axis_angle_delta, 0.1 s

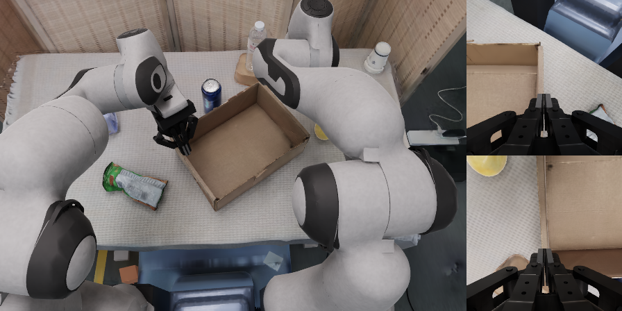R 598 -231 234, 10 4 -99, -53 85 -2, 1. L 393 59 238, -42 -26 -87, -56 83 3, 1. Camera -17 -47 1121, 40 -2 -92, -2 -100 2

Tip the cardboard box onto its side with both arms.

right position: 0.9 0.0 0.0; rotation: 0.08 0.94 -0.33 0.4; gripper: 0.0
left position: 0.6 -0.2 -0.4; rotation: -0.57 0.00 -0.82 1.3; gripper: 0.0
